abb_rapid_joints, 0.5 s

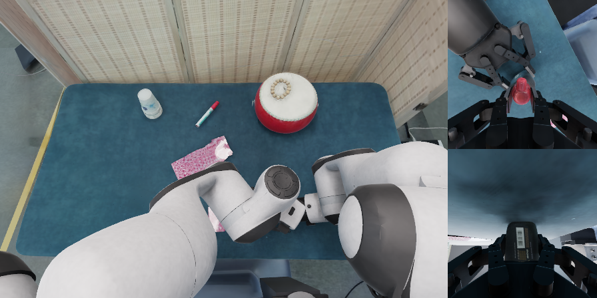R joints 1 23 -16 -153 75 112 -41, 309 -155 35, 0 87 -49, -100 0 0, 45. L joints -27 12 -23 -137 7 147 25, 310 -143 107, -1 0 -100, -80 59 1, 28. Camera 199 -34 879, 39 0 -92, -4 -100 -2
T_ROB_R: MoveAbsJ [1.1,22.8,-15.7,-152.6,75.1,112.4,-40.5], vmax, fine, tool0;
T_ROB_R: g_MoveTo 45.2;
T_ROB_L: MoveAbsJ [-27.4,11.6,-23.4,-136.9,7.2,147.0,25.0], vmax, fine, tool0;
T_ROB_L: g_MoveTo 27.7;

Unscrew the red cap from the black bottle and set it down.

T_ROB_R: MoveAbsJ [1.0,22.8,-15.7,-152.5,75.1,112.3,-40.5], vmax, fine, tool0;
T_ROB_R: g_MoveTo 29.8;
T_ROB_L: MoveAbsJ [-31.8,10.2,-19.4,-137.0,5.4,146.6,-9.8], vmax, fine, tool0;
T_ROB_L: g_MoveTo 8.6;
